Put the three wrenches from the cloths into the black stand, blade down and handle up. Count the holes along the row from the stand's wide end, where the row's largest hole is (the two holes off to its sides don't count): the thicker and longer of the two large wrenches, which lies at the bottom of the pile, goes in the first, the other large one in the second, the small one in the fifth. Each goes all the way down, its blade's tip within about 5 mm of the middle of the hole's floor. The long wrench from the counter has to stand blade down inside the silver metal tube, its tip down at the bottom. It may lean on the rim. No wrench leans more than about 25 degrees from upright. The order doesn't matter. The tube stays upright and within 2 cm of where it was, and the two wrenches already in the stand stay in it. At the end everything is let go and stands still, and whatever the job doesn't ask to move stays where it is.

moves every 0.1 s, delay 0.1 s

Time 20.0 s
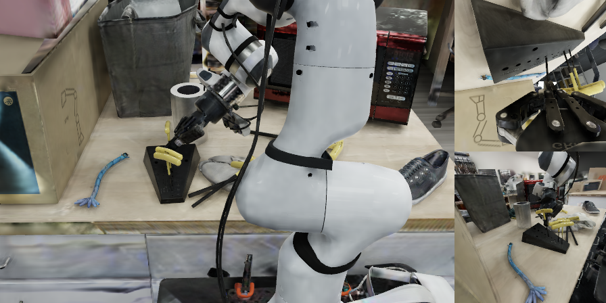C532 R463649493430557457535475410003e533535433

R499507499
R499507498
R499506498
R499505498
R499504499
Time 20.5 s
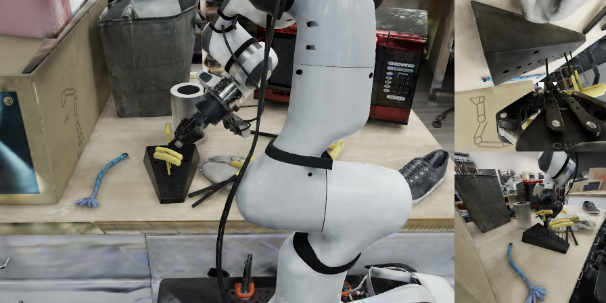C532 R463650493430557457535475410003e533536433

R500504499
R500503498
R500503498
R501502498
hold
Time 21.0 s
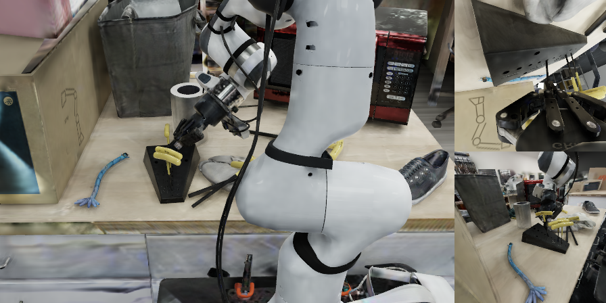C532 R462651493431558457536476410003e533536433

hold
hold
hold
R501498500
R501498500
R501498500
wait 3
R501500496507500501497
R501503492514500502497
R501503492513500501497
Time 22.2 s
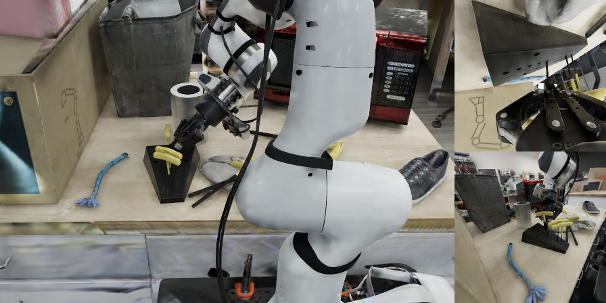C532 R463651493430558458536478410003e533535433

R501505492511500500497
R500506493508500500497
R500509494507500500497
R499509495505500500497
R499510496503500500497
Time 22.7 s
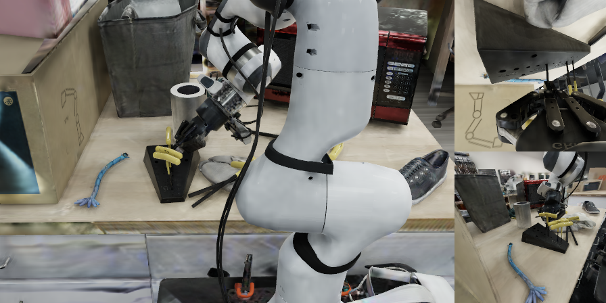C532 R463653491429562467536491407003e532532427

R498510497
R498508498
R497506499
R497505499
R497504500
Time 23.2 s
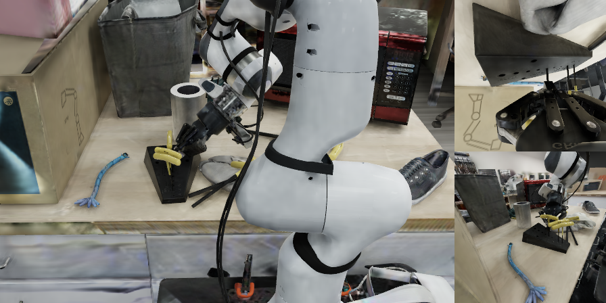C532 R464655490429562468536493407003e532532427

R497504500
R497504500
R497504500
R497503500
R498502500
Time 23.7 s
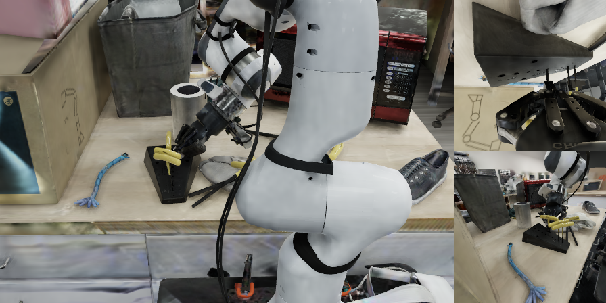C532 R463655490429563468536493407003e532532427

R499502501
hold
hold
hold
R500499502
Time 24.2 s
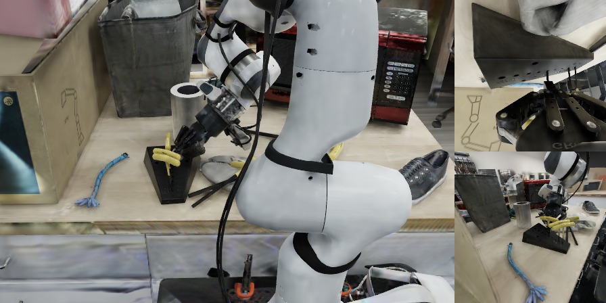C532 R463656490429563468536493407003e532532428

R500499502
R500499502
R500499502
hold
hold
hold
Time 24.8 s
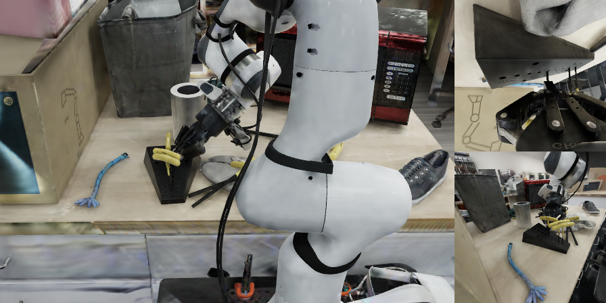C532 R463656490429563468536493407003e532532428

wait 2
R500499500500499500514
R500499499500499500511
R500499499500499500510
R500500498
R501500497
